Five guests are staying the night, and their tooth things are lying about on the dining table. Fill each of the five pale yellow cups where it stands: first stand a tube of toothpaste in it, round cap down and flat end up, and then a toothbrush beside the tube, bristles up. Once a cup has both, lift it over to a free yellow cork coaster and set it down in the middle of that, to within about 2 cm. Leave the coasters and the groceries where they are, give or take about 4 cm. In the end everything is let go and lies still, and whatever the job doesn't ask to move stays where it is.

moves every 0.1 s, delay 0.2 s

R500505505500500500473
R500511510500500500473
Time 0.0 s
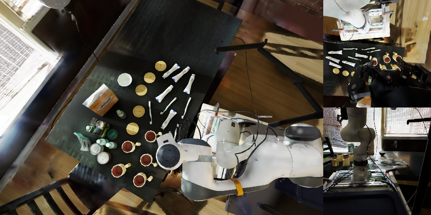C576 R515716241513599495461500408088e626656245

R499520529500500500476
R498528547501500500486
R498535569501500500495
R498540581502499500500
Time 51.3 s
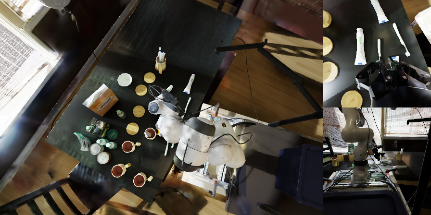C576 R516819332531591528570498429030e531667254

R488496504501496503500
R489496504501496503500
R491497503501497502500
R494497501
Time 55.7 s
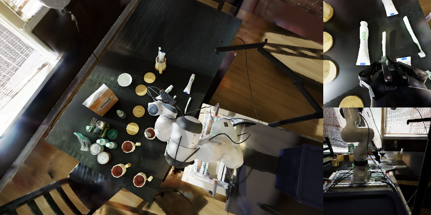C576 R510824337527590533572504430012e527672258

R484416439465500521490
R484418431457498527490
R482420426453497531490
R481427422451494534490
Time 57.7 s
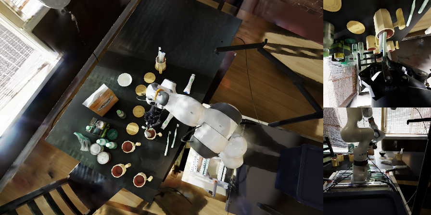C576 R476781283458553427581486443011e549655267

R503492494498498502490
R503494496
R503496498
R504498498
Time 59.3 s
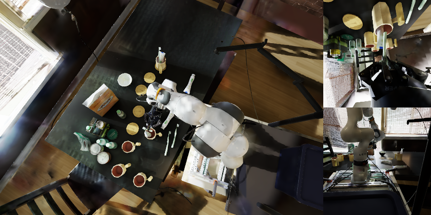C576 R477778281458550424584488446011e549655267

R497550504503497505490
R495561505502499503490
R494562506e443542506
R493559507e448542508
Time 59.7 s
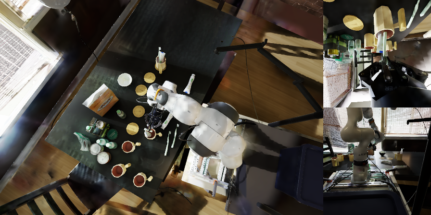C576 R478787280458550424585494448011e544659268

R492545507
R491532507
R490520507
R490512506
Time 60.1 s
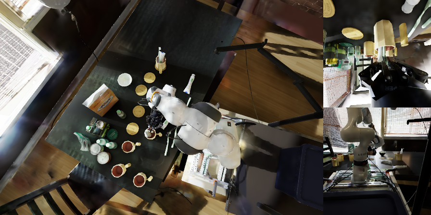C576 R479800280459551424586493449011e534666270

R491508506500501501522
R492507505500501501522
R493507505499501501521
R494507504499501501511
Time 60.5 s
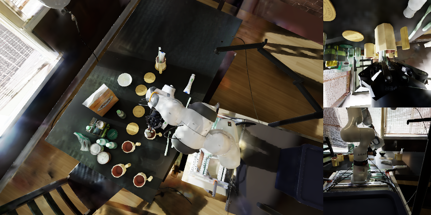C576 R478802281459551424586493449026e531669270

R501504509
R507501514
R514492522501502500500
R521484528502503500500
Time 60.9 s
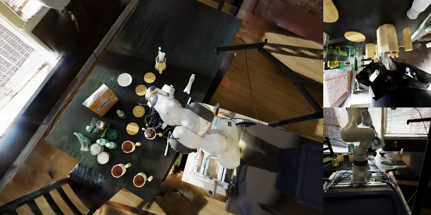C576 R477803283458550424585494448033e530670271

R522478519506514498500e542464501
R522474506508524496500e568445491
R520477487511537493540
R519479471511546491540
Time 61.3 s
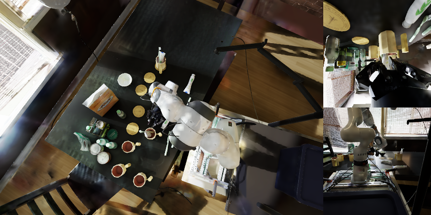C576 R481803292451555432580496440033e534666271

R525486457509549486540
R533493449506548482540
R536500451503542479535
R534505457502536478526
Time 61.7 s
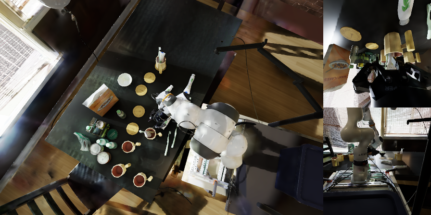C576 R481802289433568471542503409063e551654265

R525509470501524482516
R518512481501515486507
R513509493501508491500
R511506500501505493500
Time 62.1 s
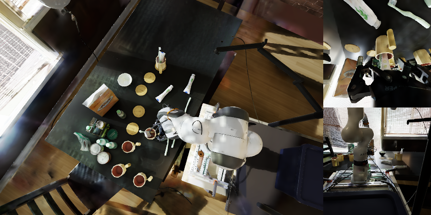C576 R486804278439579492512500401088e559650259

R511504501501503494500
R511503500501502495500
R511502499500502495500
R512502498500502495500
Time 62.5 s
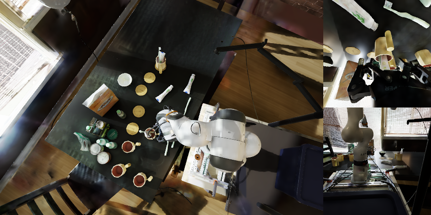C576 R486805278440580494511500401088e557651258

R510501497500502496500
R506500497
R503499497
R502498499
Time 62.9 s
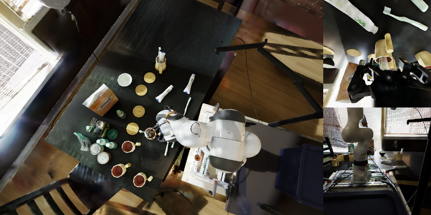C576 R489806278443582495509500400088e557651258

R501498501
R500497501
R500497501
R500497501
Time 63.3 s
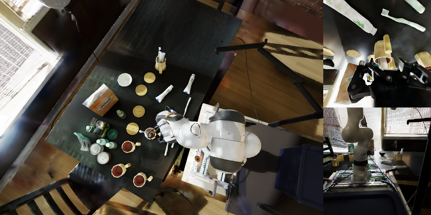C576 R489806278444582495509500400088e557651257

R500497500
R500498500
hold
hold
R502500499
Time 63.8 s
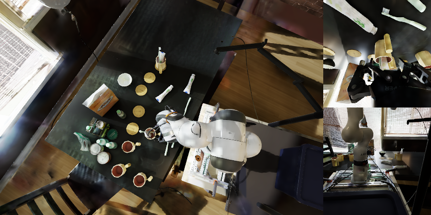C576 R489806278443582495508500400088e558650258

R502501499
hold
hold
hold
hold
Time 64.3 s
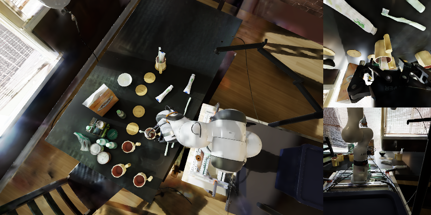C576 R489806278443582495508500400088e557651257

hold
R498512502500498500500
R497525504
R492532503
R490538503
R483533503e453526469
R476525501e460524469
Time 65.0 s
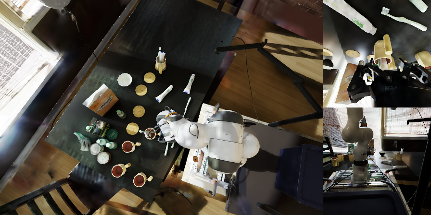C576 R488809278442581494510499400088e554652255

R472519499
R470514498
R473512500
R476511502
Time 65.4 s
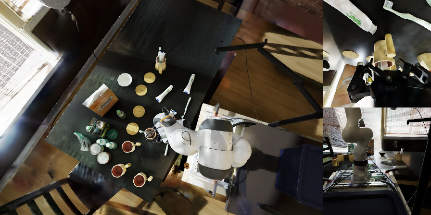C576 R482813276442581494511500401088e547656250

R482511502e481515480
R487512501e483514480
R492512500
R495512501
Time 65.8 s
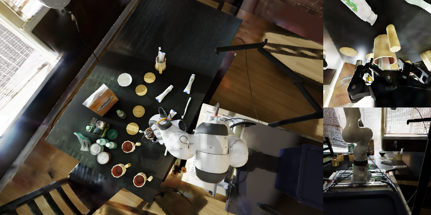C576 R477813276441581494510500400088e544658248

R497511502500500497460
R497511503500500498460
R497510503500500498460
R498510502500500498460
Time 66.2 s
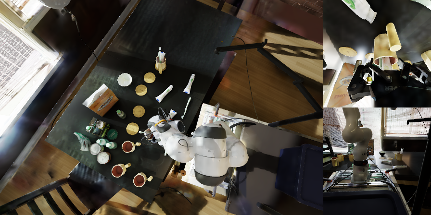C576 R476813276442581494510500400083e544659246

R499503502500500498460
R500496502500500498460
R500482509
R500469517501502498490
